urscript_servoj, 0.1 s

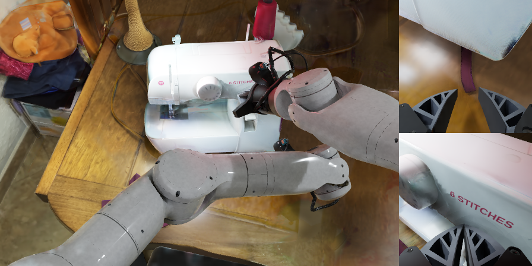R joints 29 -61 -43 -93 115 20 2, 541 9 243, 44 54 -71, 77 -64 -1, 0. L joints 17 -112 12 -43 -147 -23 84, 473 -105 44, 36 32 -88, 66 -75 0, 36. Camera -4 -6 1005, 49 11 -87, 22 -97 1
servoj([0.5052, -1.0661, -0.7471, -1.6156, 2.0139, 0.3517, 0.0297]) # right
rq_move(255) # right
servoj([0.3024, -1.9536, 0.2056, -0.7442, -2.5644, -0.4057, 1.4688]) # left
rq_move(153) # left

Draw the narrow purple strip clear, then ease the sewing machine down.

servoj([0.5043, -1.0669, -0.7482, -1.6109, 2.0125, 0.3480, 0.0226]) # right
servoj([0.3214, -1.9565, 0.2108, -0.7000, -2.5648, -0.3801, 1.4401]) # left
rq_move(152) # left
